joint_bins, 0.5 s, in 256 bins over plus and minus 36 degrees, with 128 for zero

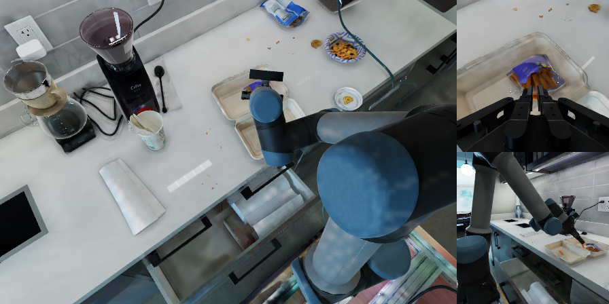R joints -199 -77 131 -183 -108 21, 540 -122 73, 47 -48 -74, -72 -69 0, 7. Camera 159 336 841, 34 -29 -90, -64 -77 0

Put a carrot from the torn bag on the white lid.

110 110 123 151 94 163 0
